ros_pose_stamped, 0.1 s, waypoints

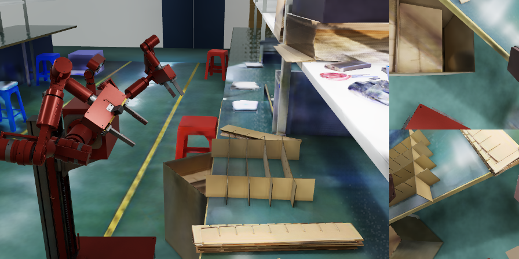R 316 -477 354, 79 1 -62, -33 -84 -43, 94. L 409 416 243, 56 0 -83, 48 -82 32, 94. Base. Head 0 35. Camera 505 -1730 821, 0 94 -34, 100 0 0
right_pose: {position: {x: 0.3161, y: -0.4773, z: 0.3544}, orientation: {x: -0.863, y: 0.252, z: -0.417, w: 0.130}}
right_gripper: {position: 0.0940}
left_pose: {position: {x: 0.4091, y: 0.4163, z: 0.2432}, orientation: {x: 0.911, y: 0.288, z: 0.281, w: 0.086}}
left_gripper: {position: 0.0940}
base: {forward: 0.0000, left: 0.0000, turn_left: 0.000}
head: {pan: 0.000, tilt: 0.619}

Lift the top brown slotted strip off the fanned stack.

right_pose: {position: {x: 0.3163, y: -0.4770, z: 0.3544}, orientation: {x: -0.864, y: 0.253, z: -0.416, w: 0.127}}
left_pose: {position: {x: 0.4092, y: 0.4162, z: 0.2433}, orientation: {x: 0.911, y: 0.290, z: 0.280, w: 0.085}}
base: {forward: 0.0099, left: -0.0018, turn_left: 0.004}
head: {pan: 0.000, tilt: 0.614}
